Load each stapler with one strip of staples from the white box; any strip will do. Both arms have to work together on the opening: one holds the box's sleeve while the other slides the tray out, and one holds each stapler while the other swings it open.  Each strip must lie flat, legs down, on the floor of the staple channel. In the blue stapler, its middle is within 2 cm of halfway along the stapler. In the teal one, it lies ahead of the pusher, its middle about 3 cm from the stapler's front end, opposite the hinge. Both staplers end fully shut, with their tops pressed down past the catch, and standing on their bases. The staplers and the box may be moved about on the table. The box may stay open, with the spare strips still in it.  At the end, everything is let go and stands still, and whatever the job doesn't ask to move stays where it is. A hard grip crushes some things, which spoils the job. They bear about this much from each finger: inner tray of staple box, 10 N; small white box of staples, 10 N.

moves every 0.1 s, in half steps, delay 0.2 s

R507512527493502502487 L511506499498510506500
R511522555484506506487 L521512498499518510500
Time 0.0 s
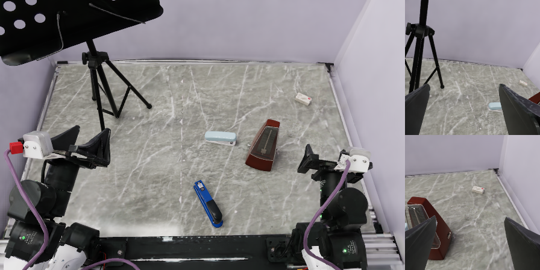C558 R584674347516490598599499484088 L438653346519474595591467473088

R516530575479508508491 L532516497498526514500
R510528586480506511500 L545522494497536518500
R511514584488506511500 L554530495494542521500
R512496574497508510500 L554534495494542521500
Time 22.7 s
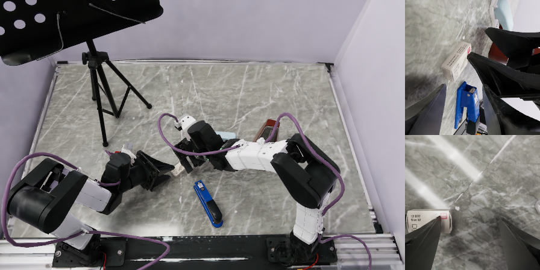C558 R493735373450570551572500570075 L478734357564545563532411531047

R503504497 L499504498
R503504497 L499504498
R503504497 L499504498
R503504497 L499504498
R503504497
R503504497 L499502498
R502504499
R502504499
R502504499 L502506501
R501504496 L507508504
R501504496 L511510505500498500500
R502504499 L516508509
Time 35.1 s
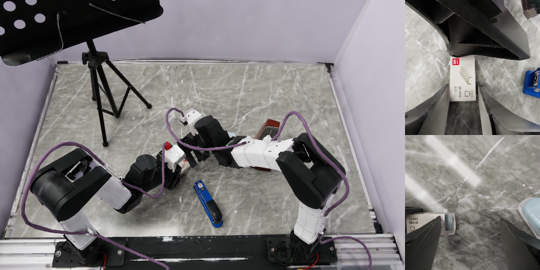C558 R496732377448567554572500569075 L487738362567540563569499428036

L500498500500498500495
L498500501500498500495
L496502501
L496502501
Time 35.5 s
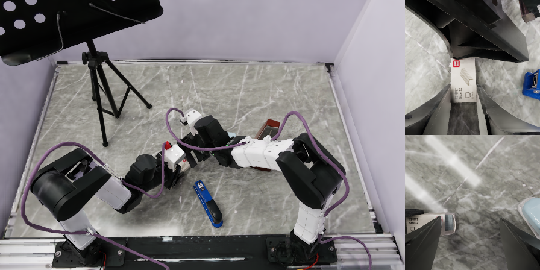C558 R496732377448567554572500569075 L487737363567539563569499428031

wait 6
R506502502501496498500
R511502505501492498500
R514502508501488498500
R514502508501490498500
R510502503501492498500
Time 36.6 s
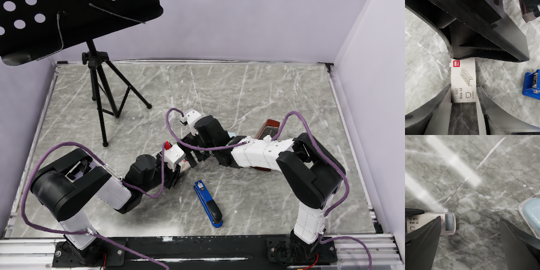C558 R496732377448567553571500571075 L487737363567539563569499428030

R505502497501494498500
R502502494
R503502497
R503502497
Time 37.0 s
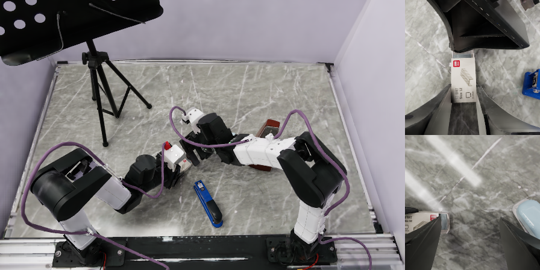C558 R497732378446567552569500572075 L487737363567539563569499428030

R503502497
R503502497
R503502497
R503502497
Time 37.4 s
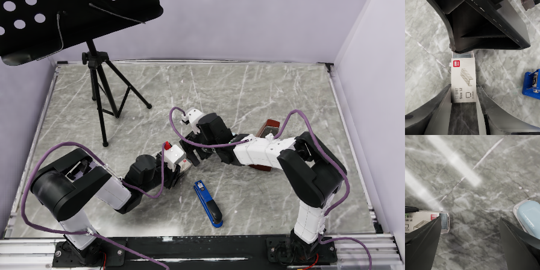C558 R497732378446567551568500573075 L487737363567539563569499428030

R503502497
R503502497
R503502497
R503508497499500498500 L500502500
R503514497499498496500 L500504500
R505520497 L500506500
R505526497498498493500 L500504500
R505530497496498493500 L500504500
R504536495496498493500 L500506500
